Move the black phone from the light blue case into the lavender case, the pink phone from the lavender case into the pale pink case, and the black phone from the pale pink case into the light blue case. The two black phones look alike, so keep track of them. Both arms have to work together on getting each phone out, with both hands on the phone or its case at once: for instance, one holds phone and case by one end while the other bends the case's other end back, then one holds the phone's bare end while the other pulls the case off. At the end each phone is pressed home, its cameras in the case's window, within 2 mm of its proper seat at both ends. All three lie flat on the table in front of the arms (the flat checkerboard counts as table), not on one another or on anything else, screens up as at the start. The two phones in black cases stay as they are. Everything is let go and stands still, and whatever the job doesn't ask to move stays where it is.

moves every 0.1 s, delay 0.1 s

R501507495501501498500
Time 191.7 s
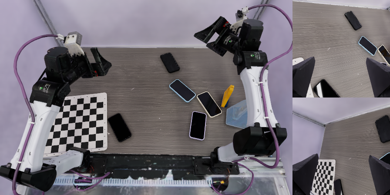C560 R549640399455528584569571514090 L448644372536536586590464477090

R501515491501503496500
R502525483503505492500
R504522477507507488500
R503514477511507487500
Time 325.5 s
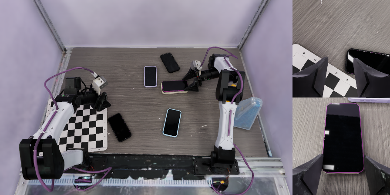C560 R542729401405531494495503600072 L444705364567559545562490422045

L494465516515506499500
L496466515515506499500
L497467514515505499500
L499469513514504499500
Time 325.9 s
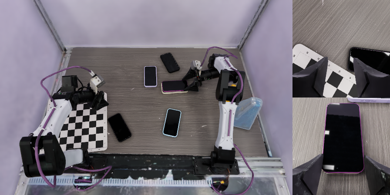C560 R542729402405531494495503600072 L443704365569558544560490420045

L500469514514504500500
L500468515514503500500
L500468515514503500500
L500468515514503500500
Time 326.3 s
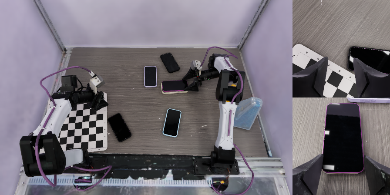C560 R542729402405532494495502600072 L443703365569557543558490419045

L500472513513502500500
L500480508510501500500
L500488504507501500500
L499493504504500500500
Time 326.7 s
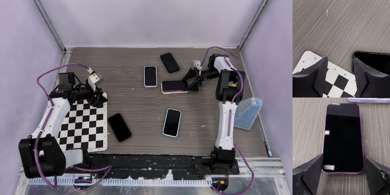C560 R542729402405532494495502600072 L443696367571553547557498418045

L499498503
L499500503
L499501502
hold
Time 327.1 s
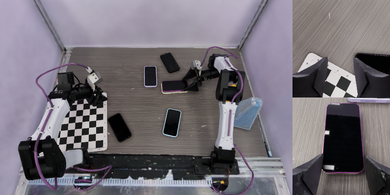C560 R542729402405532494495502600072 L443696368571551548556500417045

hold
L500502500
L500502500
L500502500
L500502500
L500502500
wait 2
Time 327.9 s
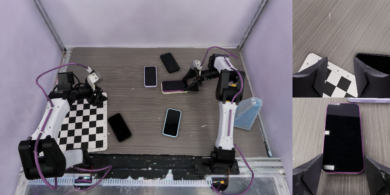C560 R542729402405532494495502600072 L443696368571551548556500417045

hold
R500500500500500500514 L500501500500500500540
R500500500500500500509 L500501500500500500540
R500500500500500500508 L500501500500500500534
L500501499499500500506
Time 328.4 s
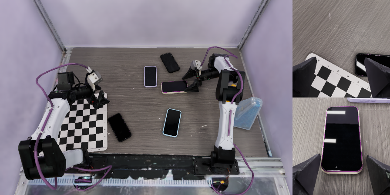C560 R542728402405532494495502600081 L443696368571551548556500417085

hold
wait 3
R499493500
R498485501500500499500
R491477499500500492500
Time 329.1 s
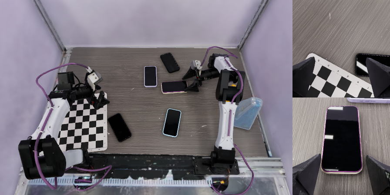C560 R542728402405532495495502600080 L443696368571551548556499417089

R485471498501499486500
R486474498502499486500
R481486497503498481500
R481505496501499478500
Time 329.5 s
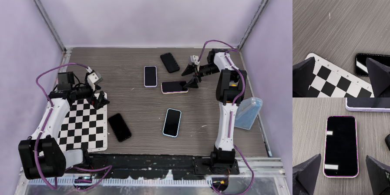C560 R539719402408538495495501600080 L443696368571552548556499417089

R488518495499500480500
R490520499501500481500
R494517502502501484500
R496515503503501485500
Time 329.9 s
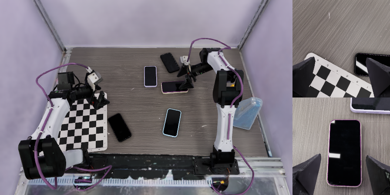C560 R534721400415551493494504600080 L443696368571552548556499417089

R495512503504501487500
R494510502504500488500
R496508501504500490500
R496507502504500490500
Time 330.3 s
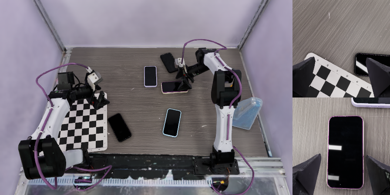C560 R532725400420560493494505600080 L443696368571552548556499417089

R496507501504500490500
R496506501504500490500
R497504501504500492500
R499502502503500494500
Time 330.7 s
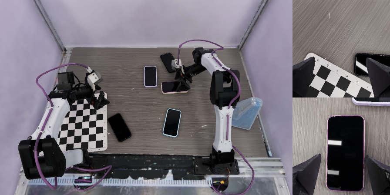C560 R531726400424564492494505600080 L443696368571552548556499417089

R501501502503500495500
R501501502503500496500
R501501502503500496500
R500500502503500497500
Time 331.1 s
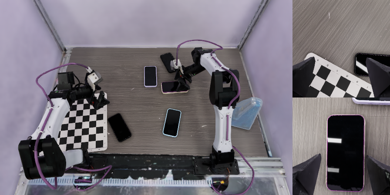C560 R531727400425566493495504600080 L443696368571552548556499417089

R499500501503500498500
hold
hold
hold
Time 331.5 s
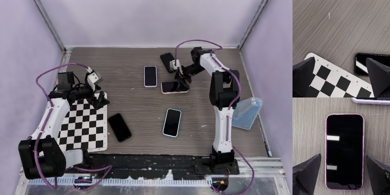C560 R531726400427568495495502600080 L443696368571552548556499417089

hold
hold
hold
hold
R500501500499500500460
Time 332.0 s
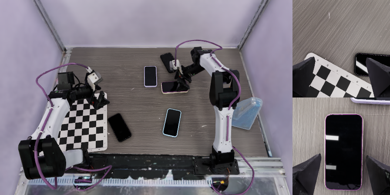C560 R531726400427568495495501600080 L443696368571552548556499417089

R500500500499500500460
R500500500499500500460
R500500500499500500478
R500500500499500500483
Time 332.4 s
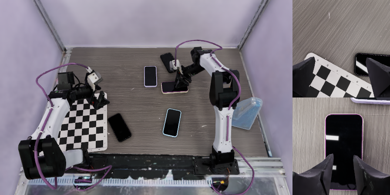C560 R531726400427568495495501600032 L443696368571552548556499417089

R500500500499500500493
hold
hold
hold
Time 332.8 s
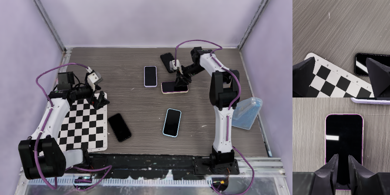C560 R531726400427568495495501600020 L443696368571552548556499417089

R498504501
R497508501500499500500
R496512500
R495515500
R496515500
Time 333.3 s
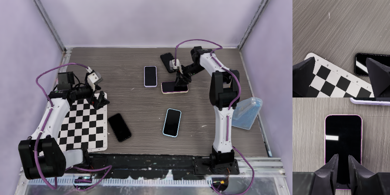C560 R530726401427568495494501600020 L443696368571552548556499417089

R497518500
R498521499
R498520499
R499522498
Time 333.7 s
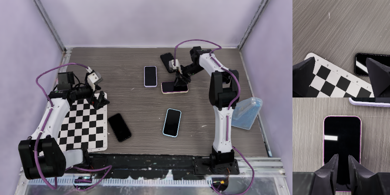C560 R530726401427568496494500600020 L443696368571552548556499417089

R499524496
R499524495497499500500
R499522495497499500500
R499519496497499500500
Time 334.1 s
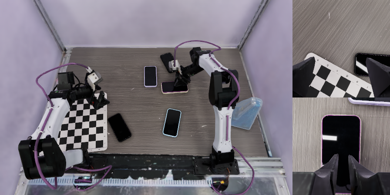C560 R530728401427568496494500600020 L443696368571552548556499417089

R499516496
R499515496
R499513497
R499510497
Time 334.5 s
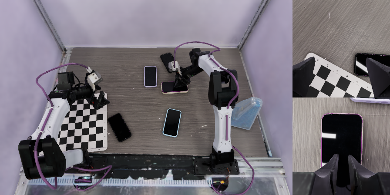C560 R530730401427568495494501600020 L443696368571552548556499417089

R499509497
R499509497
R500508497
R500508497
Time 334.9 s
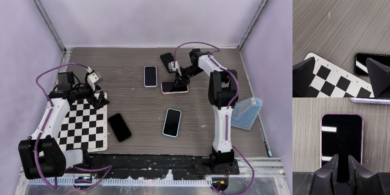C560 R530731401426567495494501600020 L443696368571552548556499417089

R500507497
R501504498
R502504497
R502504498
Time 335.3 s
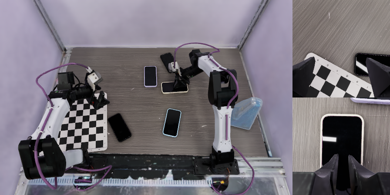C560 R529731401426567495494501600020 L443696368571552548556499417089

R502504498
R502504498
R502504498
R502504498
R502504498
R502504498
R502504498
R501498499499500498524
R501493500499500498524
R502483502499500498518
R503473504
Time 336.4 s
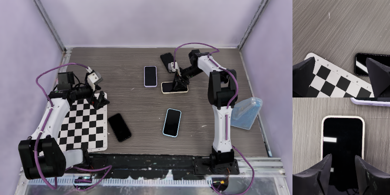C560 R529731401425566494493502600043 L443696368571552548556499417089

R503455504
R503437504
R503421503503501499500
R503414499503501500500
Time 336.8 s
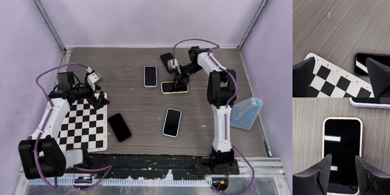C560 R529725402427568492493504600044 L443696368571552548556499417089

R504425493
R504435490
R504453489
R503465491
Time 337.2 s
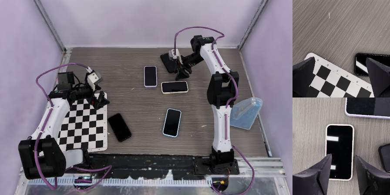C560 R529709403427568493493503600044 L443696368571552548556499417089

R503473494
R503475497
R502475499504501501500
R502474500504501501500
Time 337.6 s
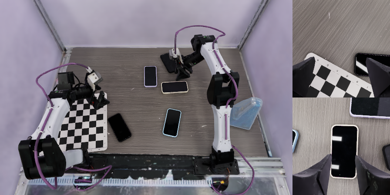C560 R529708401427568491493506600044 L443696368571552548556499417089

R502475501505501501500
R502478501505501501500
R502484500503501501500
R502486499
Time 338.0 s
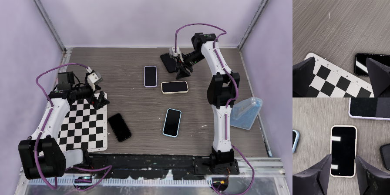C560 R529705401427568492493504600044 L443696368571552548556499417089

R501489500
R500493501
R500497501
hold
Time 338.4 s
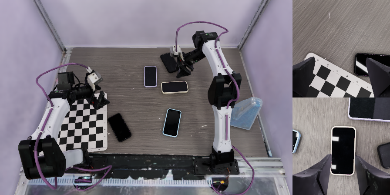C560 R529702401427568494493502600044 L443696368571552548556499417089

hold
R500501500500500500540
R500501500500500500540
R500501500500500500534
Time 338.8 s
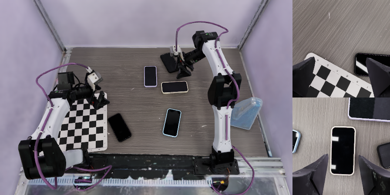C560 R529702401427568494493502600082 L443696368571552548556499417089

R500501500500500500507
hold
hold
hold
